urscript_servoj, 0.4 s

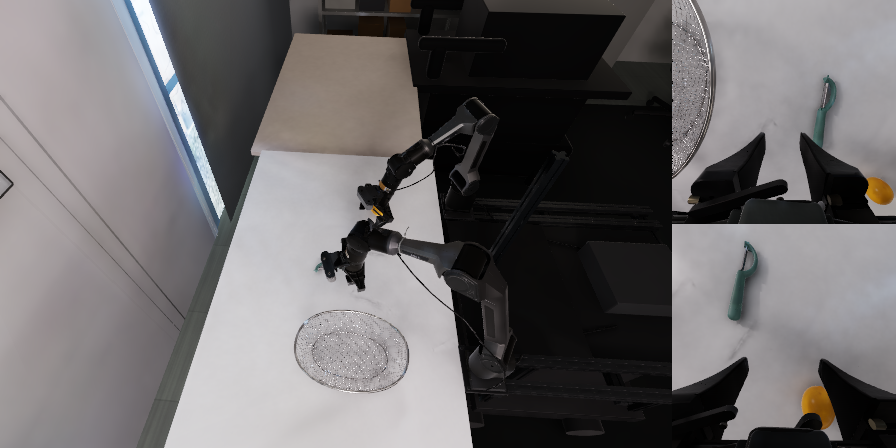R joints 27 93 -53 3 32 -7, 324 -144 90, 34 16 -93, 48 -87 3, 92. L joints -30 115 -90 -3 62 -51, 378 92 99, 11 -6 -99, 36 -93 10, 45. Camera 371 617 1001, 5 -62 -78, -100 -9 0
servoj([0.4782, 1.6276, -0.9212, 0.0547, 0.5665, -0.1283]) # right
rq_move(21) # right
servoj([-0.5319, 1.9990, -1.5747, -0.0490, 1.0831, -0.8980]) # left
rq_move(140) # left

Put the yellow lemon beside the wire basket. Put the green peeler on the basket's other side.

servoj([0.1416, 1.4418, -0.7695, 0.2383, 0.7635, -0.6467]) # right
rq_move(19) # right
servoj([-0.6537, 2.2438, -1.9184, -0.0550, 1.2171, -1.0244]) # left
rq_move(138) # left
